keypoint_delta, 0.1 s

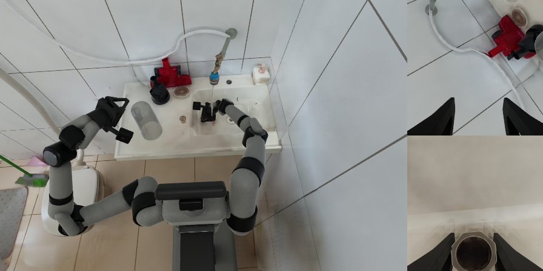R -30 1100 696, -51 86 2, 5 1 100, 34. L -282 605 440, 41 46 79, -55 81 -19, 41. Camera 1028, -2 88 47, 100 2 0

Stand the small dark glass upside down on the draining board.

R503472490500499532496498465 L493503513530499489516483495
